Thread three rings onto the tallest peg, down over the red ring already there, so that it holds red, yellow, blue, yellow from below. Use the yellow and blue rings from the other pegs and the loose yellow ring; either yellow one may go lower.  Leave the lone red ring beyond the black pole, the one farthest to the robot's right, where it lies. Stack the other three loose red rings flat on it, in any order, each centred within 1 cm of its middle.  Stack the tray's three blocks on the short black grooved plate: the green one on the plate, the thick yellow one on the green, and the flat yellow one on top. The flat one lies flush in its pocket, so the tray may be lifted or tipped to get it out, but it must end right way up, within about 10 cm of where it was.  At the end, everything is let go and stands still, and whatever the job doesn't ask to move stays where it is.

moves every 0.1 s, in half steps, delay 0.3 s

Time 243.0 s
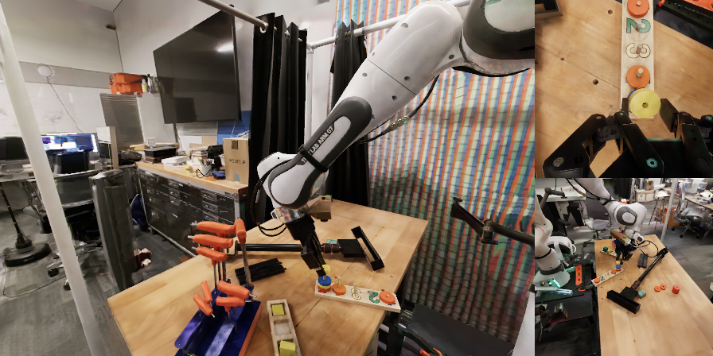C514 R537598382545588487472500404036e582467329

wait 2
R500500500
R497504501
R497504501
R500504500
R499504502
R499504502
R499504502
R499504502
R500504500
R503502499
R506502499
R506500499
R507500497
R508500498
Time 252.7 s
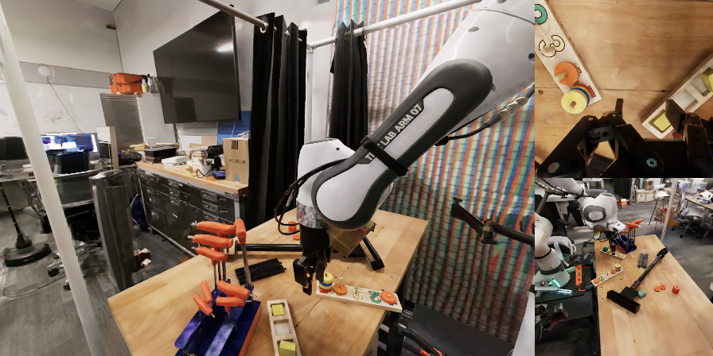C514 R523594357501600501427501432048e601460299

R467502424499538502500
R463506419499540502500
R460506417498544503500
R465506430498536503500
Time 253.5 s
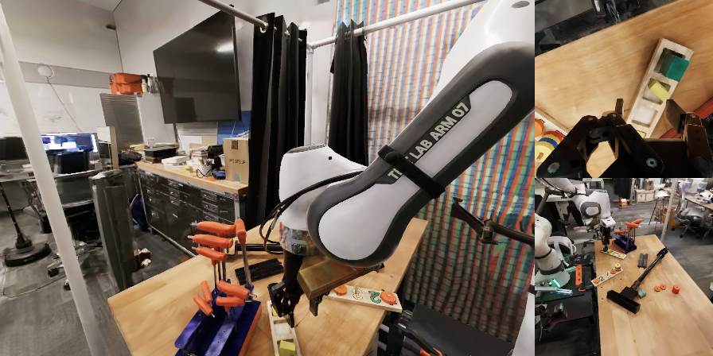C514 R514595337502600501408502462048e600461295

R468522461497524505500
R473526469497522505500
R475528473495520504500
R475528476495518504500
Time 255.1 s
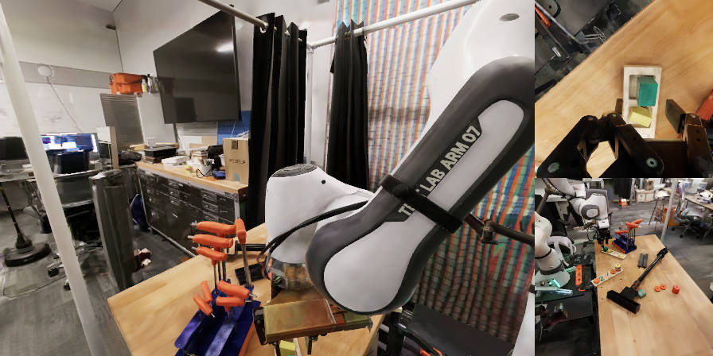C514 R508601327501600500401501488048e594461298

hold
hold
hold
hold
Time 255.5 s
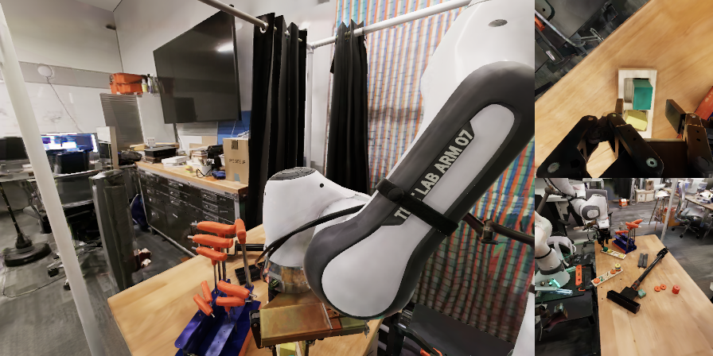C514 R507602327501600499401500489048e593461300

hold
R503508499502500501490
R503516499502502501490
R503524499502504501493
R506528499
R508530498
R508528498
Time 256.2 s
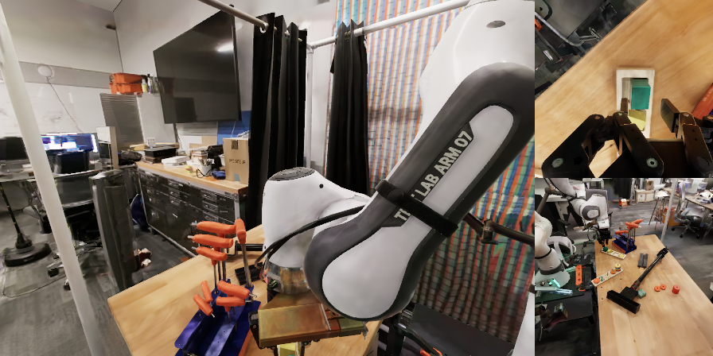C514 R506603327500600500401500489038e592461300

R507528500
R506526499
R506526499
R507522497
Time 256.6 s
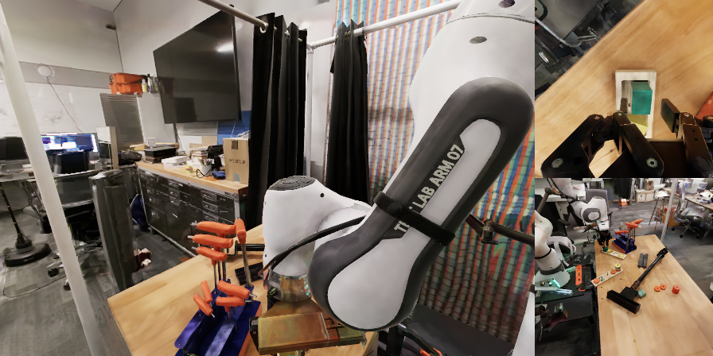C514 R506606327500600500400500490039e589461303

R507516497
R508510498
R507506500
R507504500
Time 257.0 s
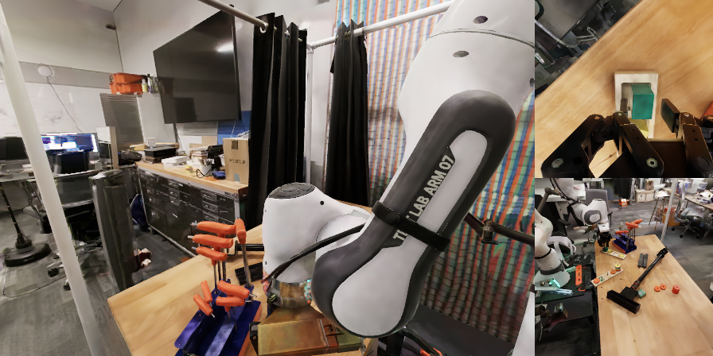C514 R506609327500600500400500490039e587462306

R507504500
R507504500
R504502501
hold
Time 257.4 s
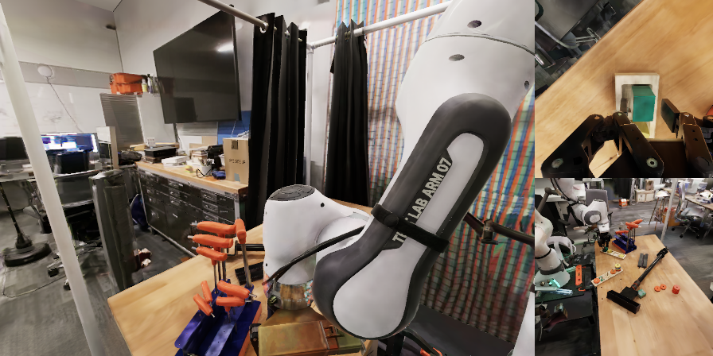C514 R507609327500600499400500490039e587462306

hold
hold
R500498500500500500461
R500498500500500500461
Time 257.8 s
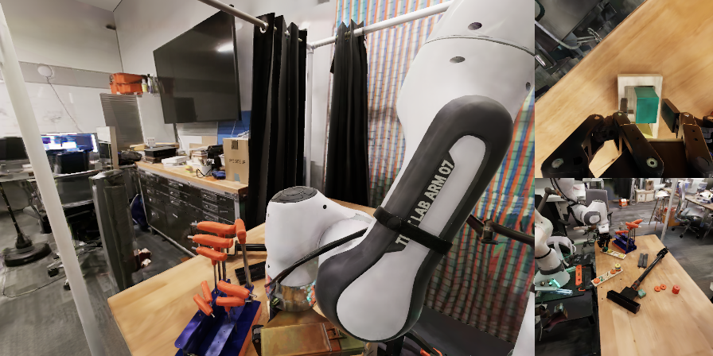C514 R507610327500600500400500490039e587462306

R500498500500500500465
R500498500501500498474
R500498500501500498475
R500498500500500500475
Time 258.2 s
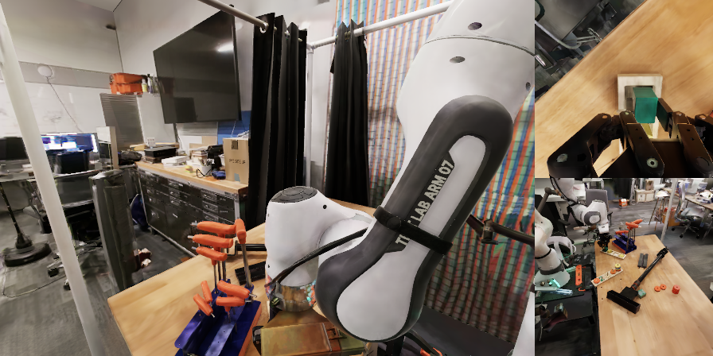C514 R507610327500600500400500490025e587462306

hold
hold
hold
hold
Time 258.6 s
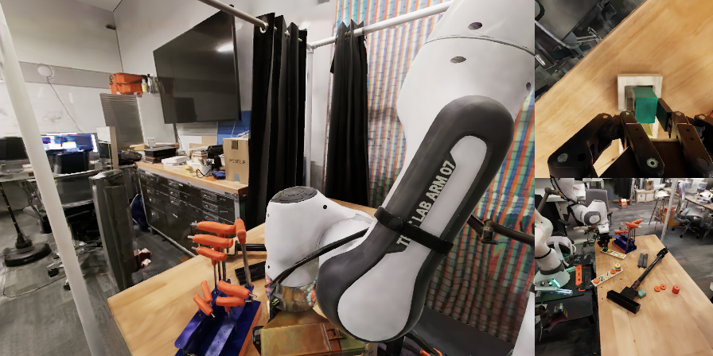C514 R507610327500600500400500490025e588462305

R500472500
R500448500
R501422530501494498490
R501404559501486498490
R504420583501484498490
R504444593500484500490
R505472591497486501490
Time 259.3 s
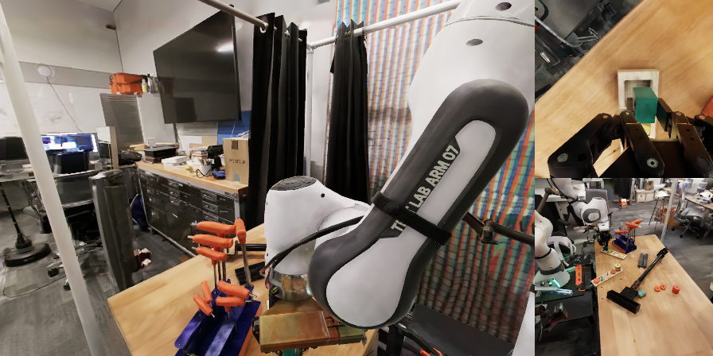C514 R507600332500600501401500489025e592461301

R503490592496486499490
R496496597496486499490
R492502596495486497490
R487508597495486497490
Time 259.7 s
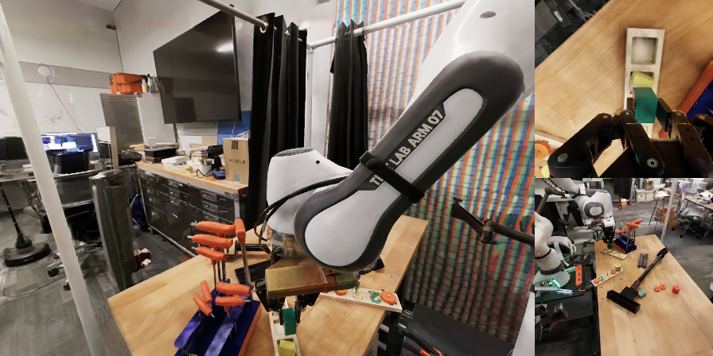C514 R509594346499600502401499484025e595461300

R482510597493486495490
R478512596493486495490
R472512597493486495490
R469512598495486497490
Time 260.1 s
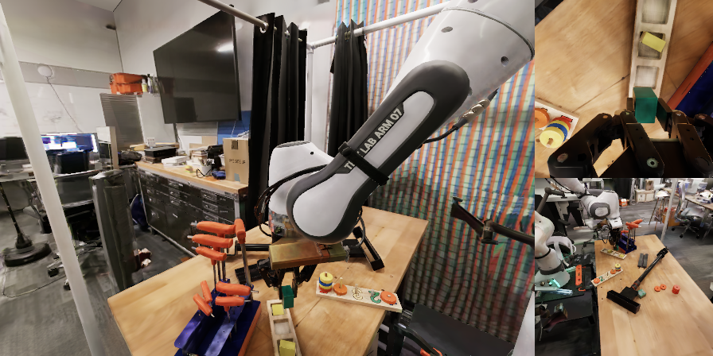C514 R508594358499600503402499481025e592461306

R468514597494486498490
R463514596492486497490
R460516597493486495490
R458516597493486495490
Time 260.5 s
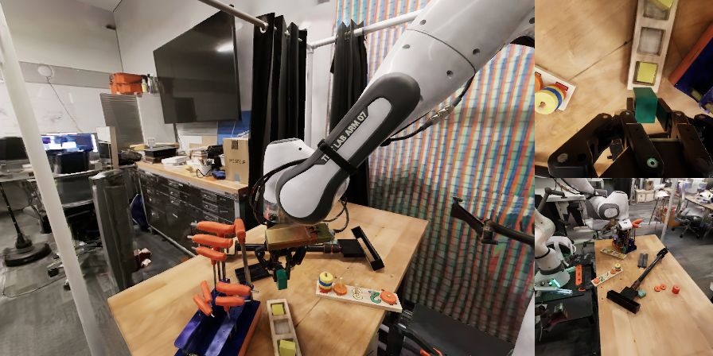C514 R505593372499600503403499476025e588462316

R453520596495486497490
R453522596495486497490
R453526594495486497490
R465524568495488497490
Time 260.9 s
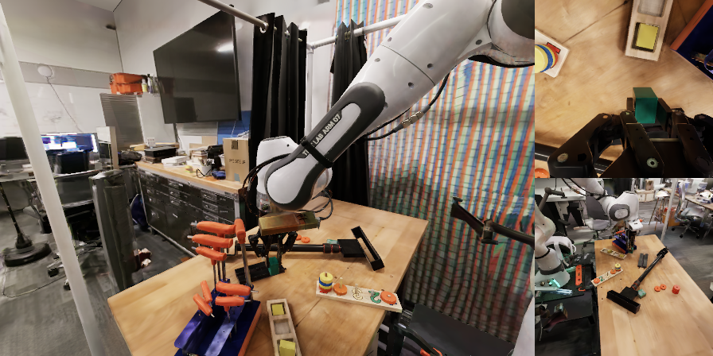C514 R499593387498600502404499471025e584466327

R471536560496488495490
R477544552496488495490
R480546547496488495490
R482546544496488495490
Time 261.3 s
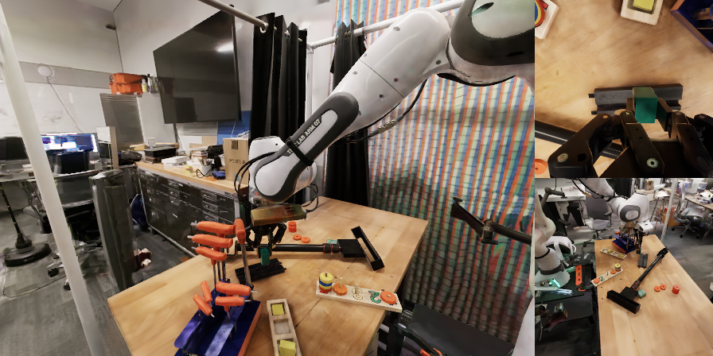C514 R494594396498600501405499468025e580469335

R487540537496490495490
R492540526496492495490
R498538518498494496490
R501538513499494494490
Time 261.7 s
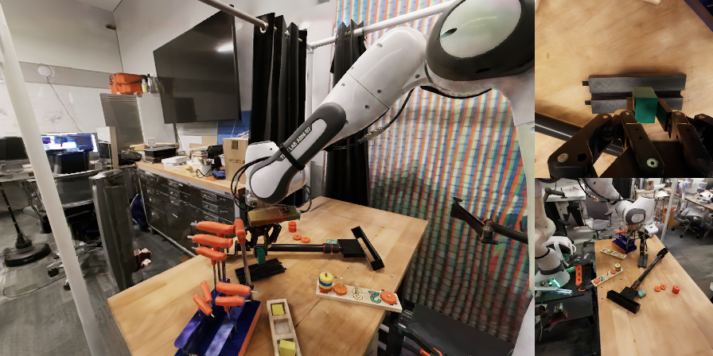C514 R491598402498600501406498465025e577473341

R502538508499494494490
R500538510501494496490
R499538509
R499534509
